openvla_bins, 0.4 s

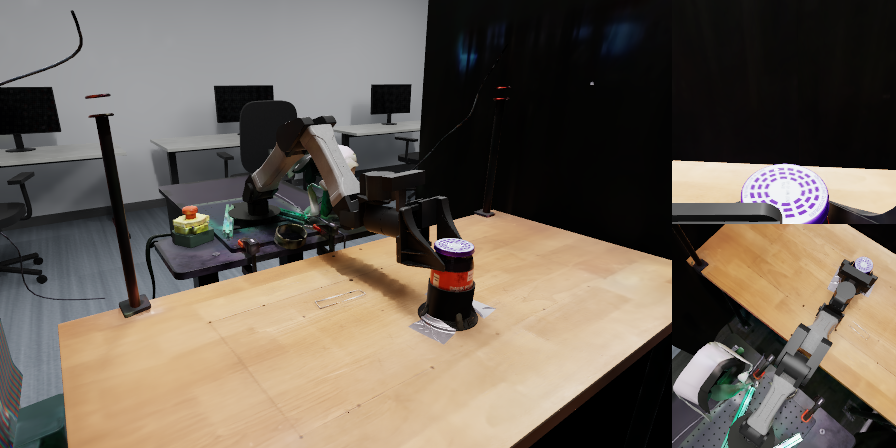R 200 63 714, 63 17 -76, -77 21 -60, 73. Camera 400, 0 -95 -33

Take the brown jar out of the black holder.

128 116 124 123 129 124 94
